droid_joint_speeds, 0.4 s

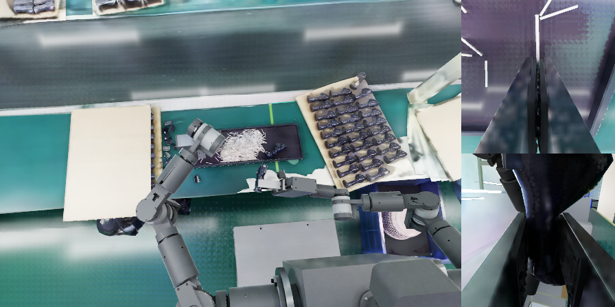R joints 142 -93 -10 74 61 31 -98, 323 182 192, 13 95 27, 5 27 -96, 16. L joints 12 66 -16 -67 -71 92 138, 508 376 37, 10 1 -99, -4 100 1, 0. Camera 168 293 1139, 27 -2 -96, -8 -100 0

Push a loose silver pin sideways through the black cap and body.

[0.00, 0.00, 0.00, 0.00, 0.00, 0.00, 0.00, 1.00, -0.05, 0.05, 0.01, 0.04, -0.07, 0.06, -0.13, 1.00]
